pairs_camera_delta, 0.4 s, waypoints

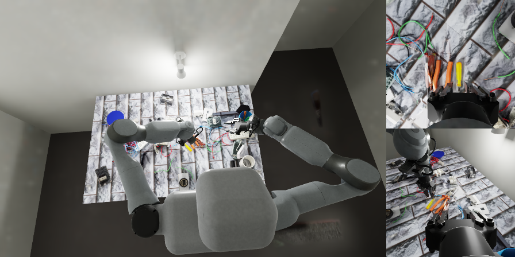R 180 -11 1169, -65 0 76, 35 -88 31, 38. L -45 99 1336, 2 33 94, -73 65 -22, 30. Camera 1354, -1 -33 -94

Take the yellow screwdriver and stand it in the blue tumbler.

R: position x=+0 y=+0 z=+0 rotation rx=+0.0 ry=+0.0 rz=+0.1 grip=+1 | L: position x=-2 y=+17 z=+45 rotation rx=+0.0 ry=-0.1 rz=+0.0 grip=+1
